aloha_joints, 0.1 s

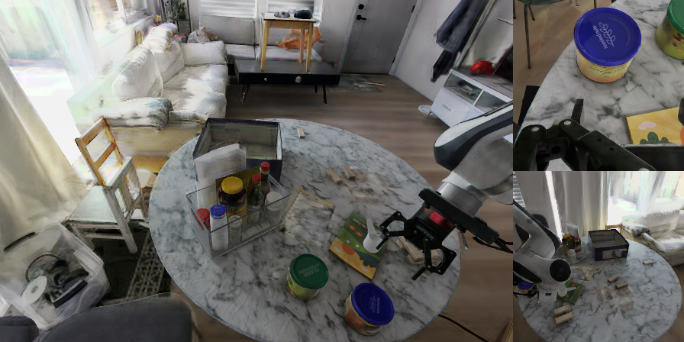R joints -11 12 -12 -142 55 120 18, 407 -25 90, 5 71 -71, 99 4 10, 88. Camera 380 449 609, 58 -51 -63, -62 -78 6
[-0.198, 0.203, -0.215, -2.473, 0.953, 2.096, 0.315, 1.00]

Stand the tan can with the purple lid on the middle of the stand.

[-0.265, 0.315, -0.215, -2.467, 1.078, 1.951, 0.256, 1.00]
